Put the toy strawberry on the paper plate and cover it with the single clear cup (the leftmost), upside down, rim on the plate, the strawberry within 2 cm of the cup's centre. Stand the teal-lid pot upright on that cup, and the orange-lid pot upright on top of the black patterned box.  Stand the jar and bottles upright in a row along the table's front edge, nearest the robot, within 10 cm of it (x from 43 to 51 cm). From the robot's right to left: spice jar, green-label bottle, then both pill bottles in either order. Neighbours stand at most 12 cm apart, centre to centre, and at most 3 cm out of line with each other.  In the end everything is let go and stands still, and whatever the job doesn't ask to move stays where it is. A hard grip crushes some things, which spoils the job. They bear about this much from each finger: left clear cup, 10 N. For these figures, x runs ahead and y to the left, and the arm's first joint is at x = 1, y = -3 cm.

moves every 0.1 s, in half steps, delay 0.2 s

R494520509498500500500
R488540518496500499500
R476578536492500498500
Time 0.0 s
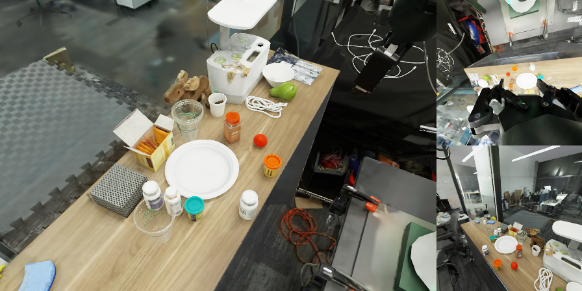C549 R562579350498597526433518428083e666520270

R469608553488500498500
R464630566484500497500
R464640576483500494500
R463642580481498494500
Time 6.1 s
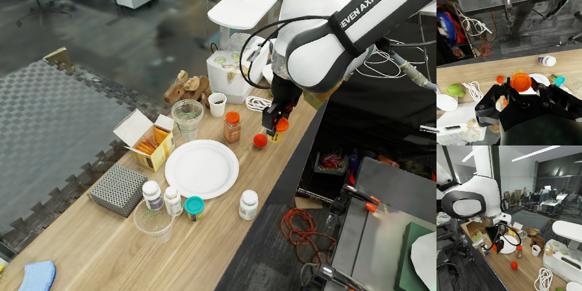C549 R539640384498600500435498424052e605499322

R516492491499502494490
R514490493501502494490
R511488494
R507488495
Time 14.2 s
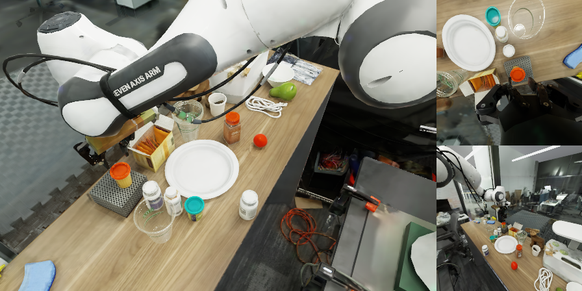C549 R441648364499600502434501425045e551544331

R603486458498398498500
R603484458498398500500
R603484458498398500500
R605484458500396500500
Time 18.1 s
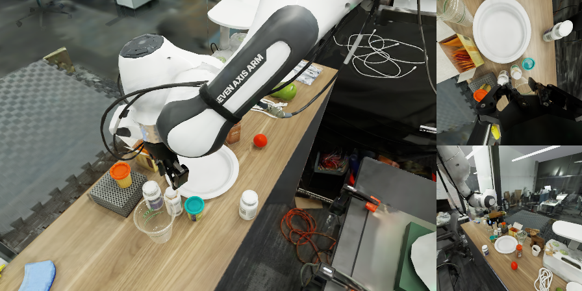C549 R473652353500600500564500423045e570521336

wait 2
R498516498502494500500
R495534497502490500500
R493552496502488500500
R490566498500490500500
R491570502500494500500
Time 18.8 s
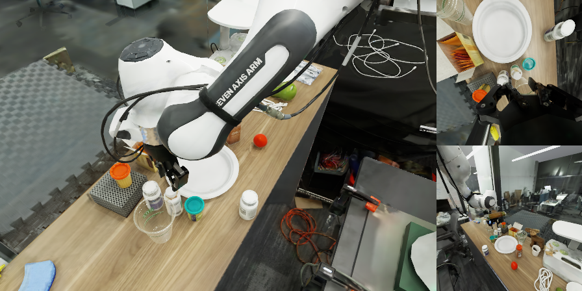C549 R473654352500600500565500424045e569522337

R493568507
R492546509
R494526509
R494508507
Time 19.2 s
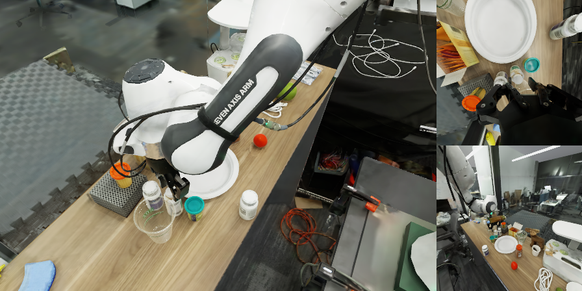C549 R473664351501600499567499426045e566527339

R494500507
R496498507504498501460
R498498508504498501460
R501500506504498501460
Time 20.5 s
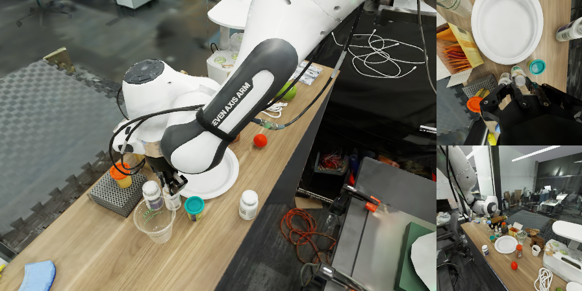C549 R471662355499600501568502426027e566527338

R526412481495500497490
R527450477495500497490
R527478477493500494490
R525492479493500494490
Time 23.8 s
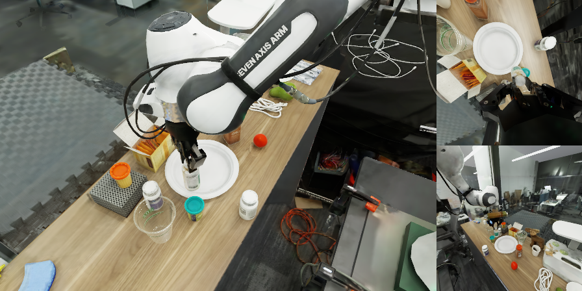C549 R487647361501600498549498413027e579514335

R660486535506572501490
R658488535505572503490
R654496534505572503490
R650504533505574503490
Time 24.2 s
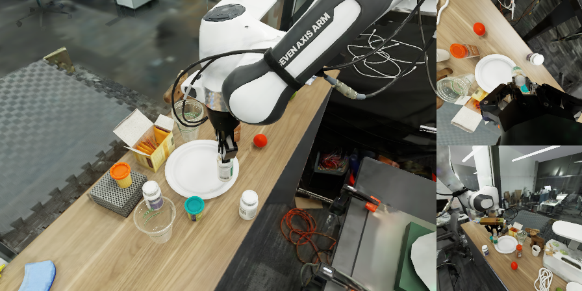C549 R508647368501600498517498402027e589507331

R618534522506556501490
R585562511504540501490
R547578499504522501490
R521584496502512500490
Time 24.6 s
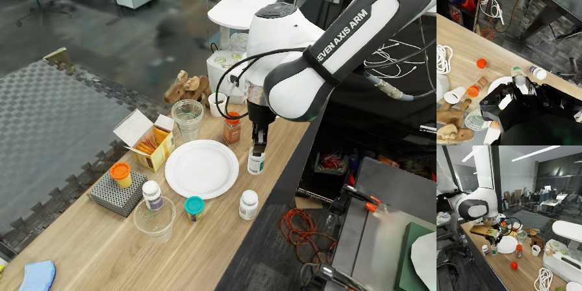C549 R528650374501600499486499401027e596503329

R505578497502508500490
R498568500
R494546501
R491526504
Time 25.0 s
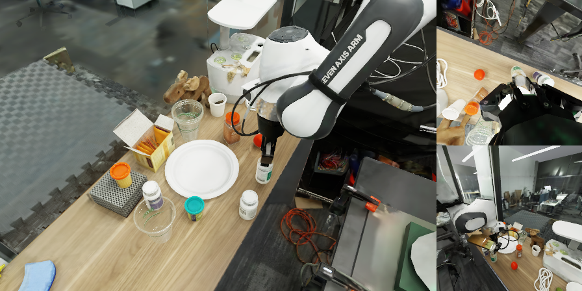C549 R533661373500600499480499402027e593506333

R489510506
R490502508
R491504506504502501522
R493510507504502501522
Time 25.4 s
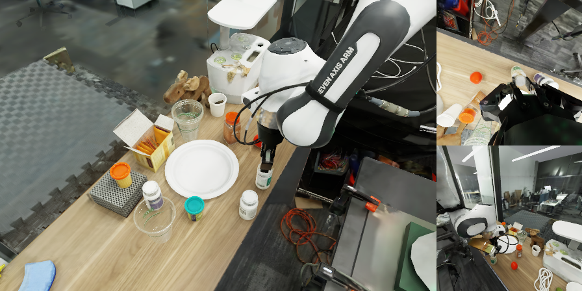C549 R533665373500600498480498402027e590508336

R493510505504502501522
R495510503502502500515
R496510501502502500507
R498508502
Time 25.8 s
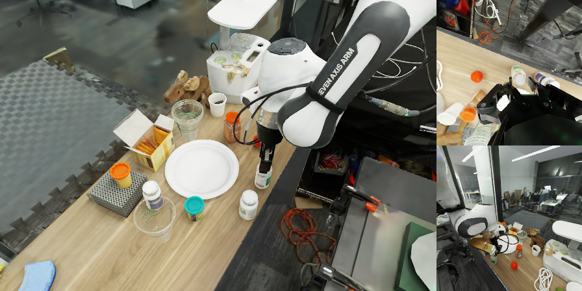C549 R533665373500600499479499402046e590509336

R498506502
R498506502
R498506502
R498504502
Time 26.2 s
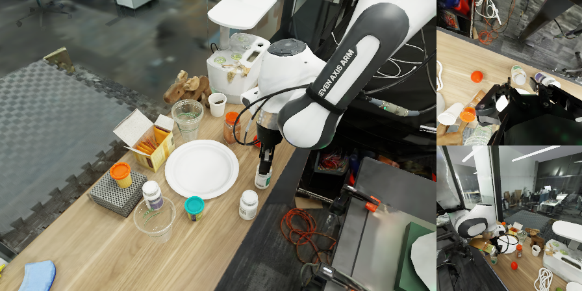C549 R533665373500600500479500402049e590509337

hold
hold
hold
hold
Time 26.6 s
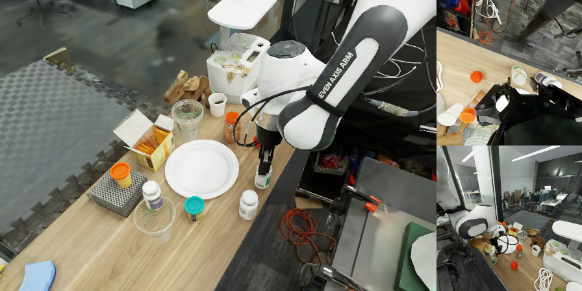C549 R532666373500600500479500402049e589509337

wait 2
R500478500
R500454500
R491422525500502498526
R485394544498506498526
R469402579498510498523
R460422606496512499515
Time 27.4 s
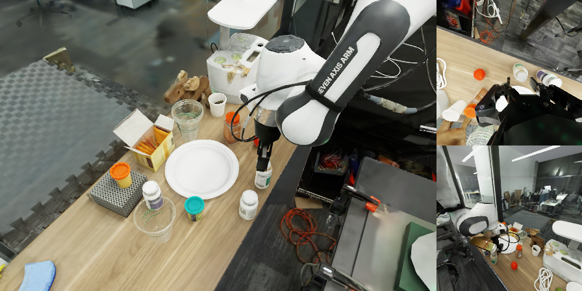C549 R531662376500600501478501403056e591508336

R452452623494514499507
R447476630492514498500
R442494633492512500500
R438506632492512500500
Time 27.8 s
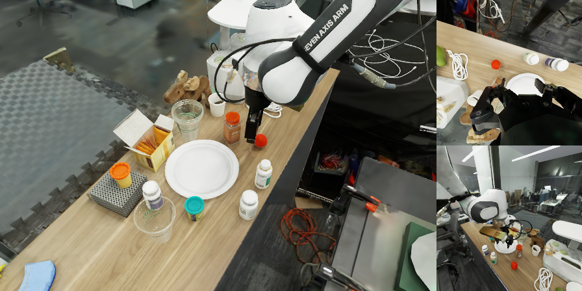C549 R525649392500600504470504405075e593507335

R445524607492510500500
R455536581490508500500
R468532545490504500500
R478522518490502500500
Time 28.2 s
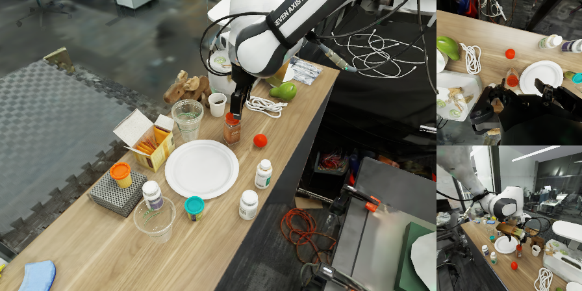C549 R518649411500600504463504407075e588514344

R487508503492500500500
R491498496494500501500
R495492493494500501500
R496492491494500501500
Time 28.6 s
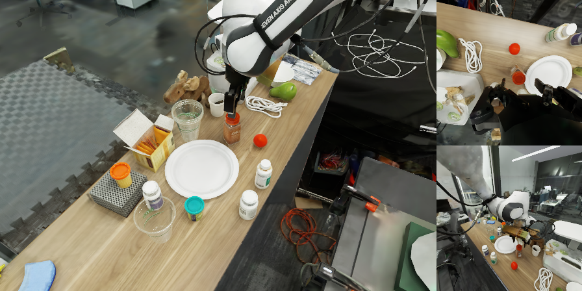C549 R515653416501600503462503408075e585519349

R496494491494498501500
R498496491
R497498493
R499500496
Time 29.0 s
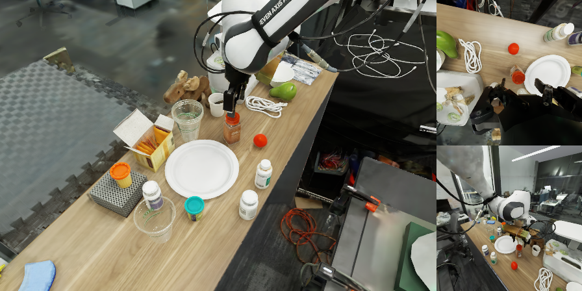C549 R515653415501600501461501408075e585519349

hold
hold
hold
hold
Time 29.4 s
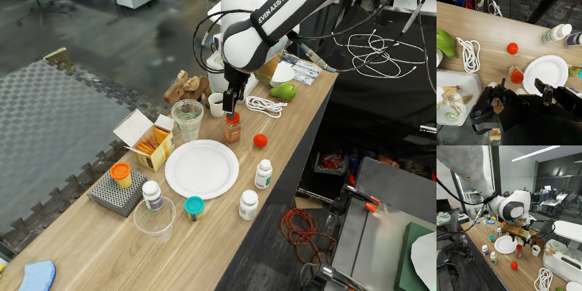C549 R514652415500600500462500407075e585519349

hold
hold
hold
hold
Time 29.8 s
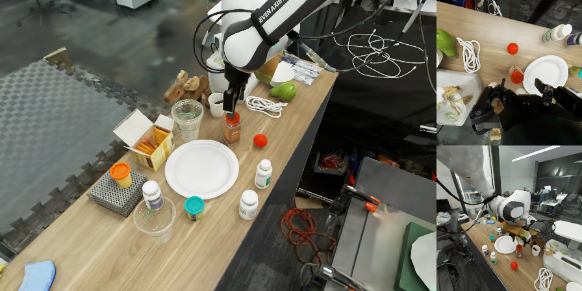C549 R515652415500600500462500407075e585519349

hold
R496516501
R491530504
R489550506
R485562511
R483568513
R483566515
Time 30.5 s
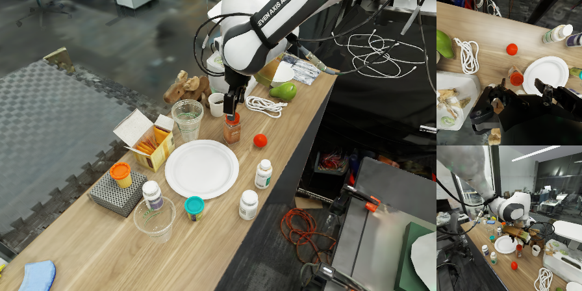C549 R515655414501600499462499407075e584520350

R485548515
R486530518
R488514518506500501500
R490504516506500501500
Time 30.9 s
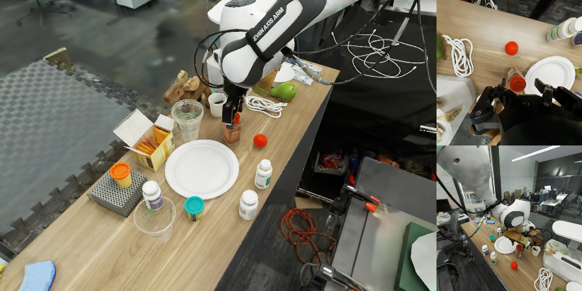C549 R514664414501600497462498407075e582524353

R492502517506500501460
R493504513506500501460
R496506511506500499460
R498506508504500499460
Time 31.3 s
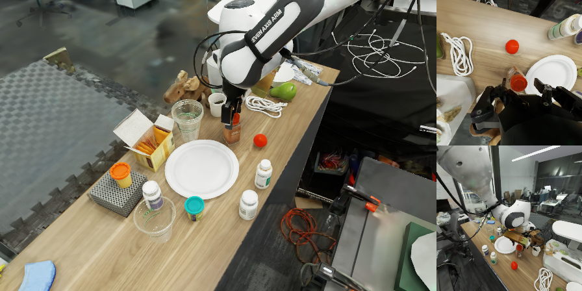C549 R513664415500600498462498407068e581525354

R499506506502502498460
R499502504502502498460
R502480500502502498460
R505458497500502498460
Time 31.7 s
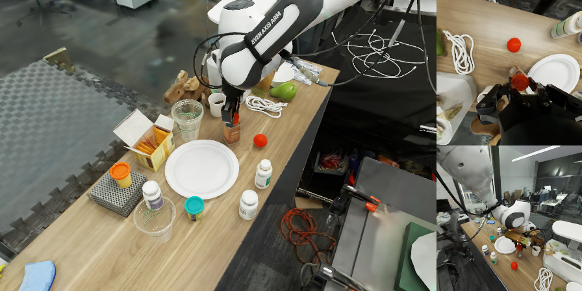C549 R513664416500600500463500407044e581526354

R505418495500502500460
R507380493
R510368490
R513372484
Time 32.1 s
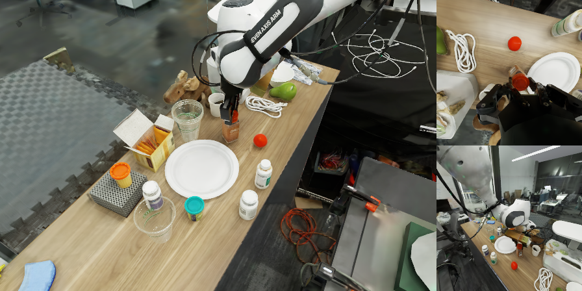C549 R512661417500600501463501407044e581524353

R513408478
R512446474494500499490
R512474470492500500490
R512488470492500500490
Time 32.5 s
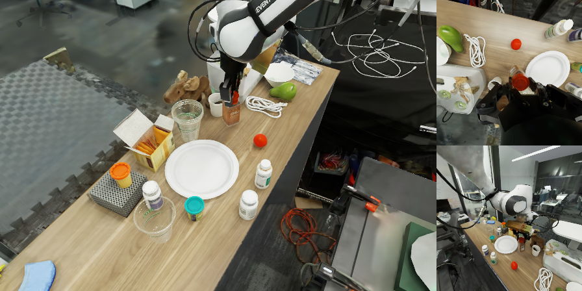C549 R512646419500600503462503407044e585518348

R512490472492502500490
R510488471492502500490
R509486475494500501490
R510486484
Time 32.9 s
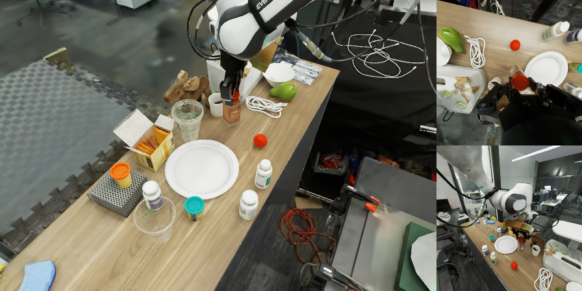C549 R512645418501600502462502408044e585517347

R508488491
R507492497
R504498501
hold
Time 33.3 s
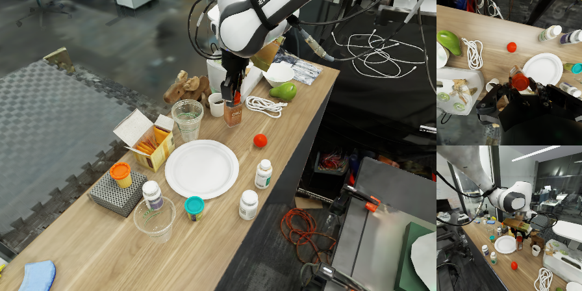C549 R513644415500600500461500408044e587516346

R498504502
R496504501
R496502501
R495502503
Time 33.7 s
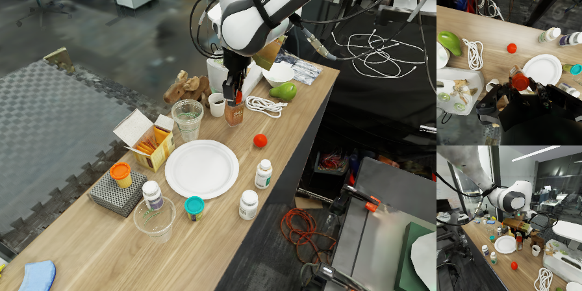C549 R514643415500600500462500407044e587515346

R497502504
R497502504
R497502504
R497502504
R497502504
R497502504
R497502504
R497502504
R497502504
R513506488500492500490
R528508473500486500490
R556512444500472500490
R582512417502462500490
R603508397502454502490
R618500383504450501490
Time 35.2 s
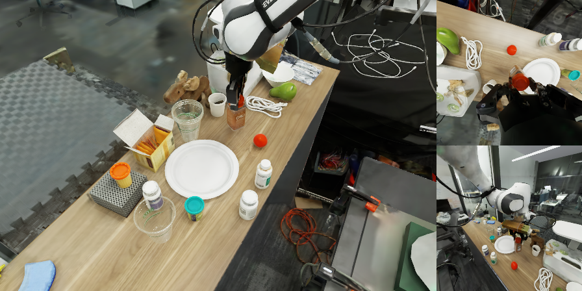C549 R516646412501600499470499404044e588514345

R625500379504450501490
R627500377504450501490
R609520396504456501490
R589540414504464503490
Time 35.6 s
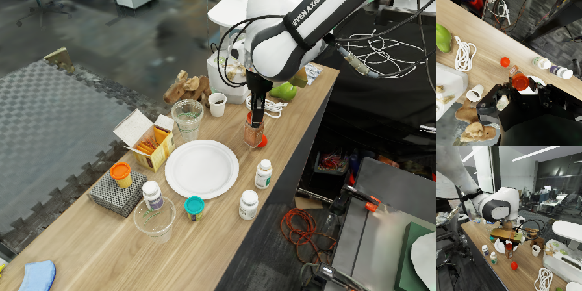C549 R530650398501600498494498400044e594508339

R560554445504476503490
R537562469504486503490
R519558486504492501490
R511556496
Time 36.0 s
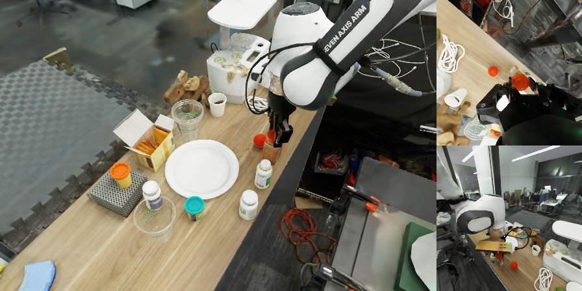C549 R541656386500600498511498401044e598505335

R508542502
R505526503
R504510503
R499502504
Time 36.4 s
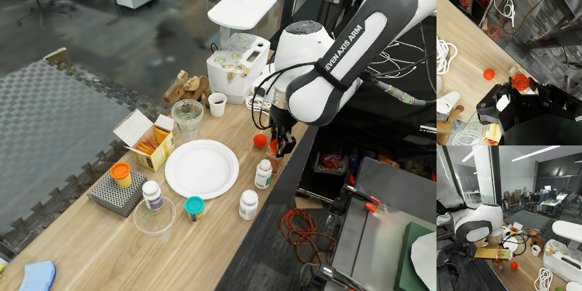C549 R543663385500600498514498401044e596508339

R499502506504502501523
R499506504504502501523
R502506502502502500522
R502508498502502498516
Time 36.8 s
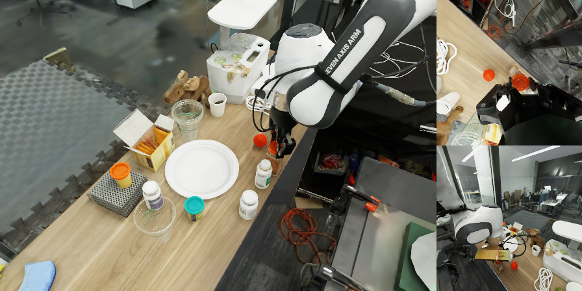C549 R543664385500600499514499401047e595508340

R503508496500502498508
R503506496
R501506496
R502506498
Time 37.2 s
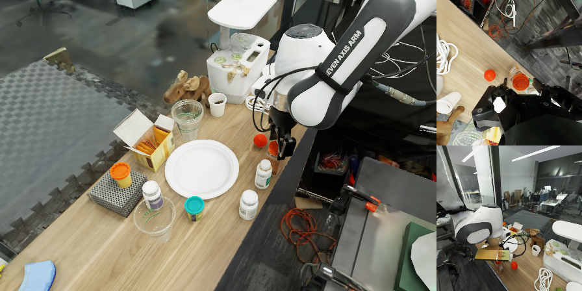C549 R543664386500600500514500401066e595508340

R502506498
R500504498
hold
hold
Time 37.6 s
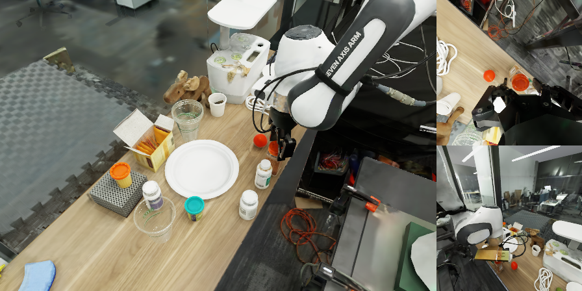C549 R543665385500600500513500401066e595509340

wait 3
R500478502
R500458502
R497438514500502500517
R498420520500504500517
